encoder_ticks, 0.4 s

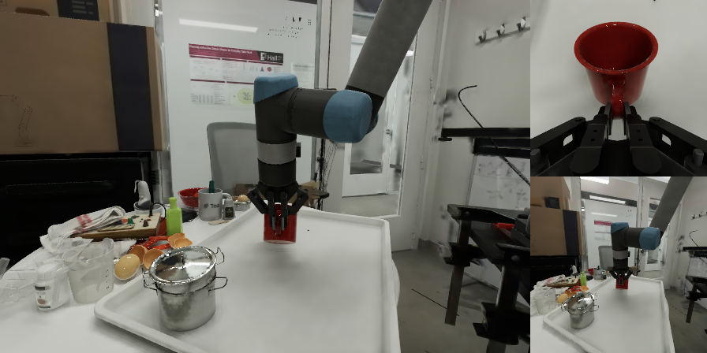R joints -192 -62 130 -166 -106 62, 480 -36 109, 7 -29 -95, -97 -25 0, 11. Camera 296 481 309, 38 -91 -18, -92 -39 0
-138,1343,3530,158,843,2757,11

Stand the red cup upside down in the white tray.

-251,1275,3477,372,1029,2656,0
